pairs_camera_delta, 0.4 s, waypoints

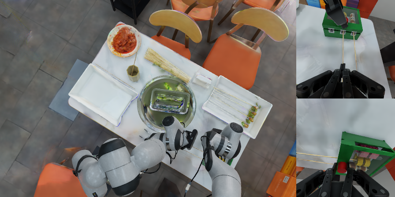R 403 358 1357, -11 60 79, 97 23 -3, 33. L 259 297 1397, 44 52 73, -46 83 -31, 3. Camera 1475, 0 -14 -99

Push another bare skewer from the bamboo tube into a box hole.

R: position x=+0 y=+5 z=+7 rotation rx=+0.0 ry=+0.2 rz=-1.1 grip=-1 | L: position x=+25 y=+11 z=+6 rotation rx=-0.3 ry=-0.8 rz=-0.4 grip=-3
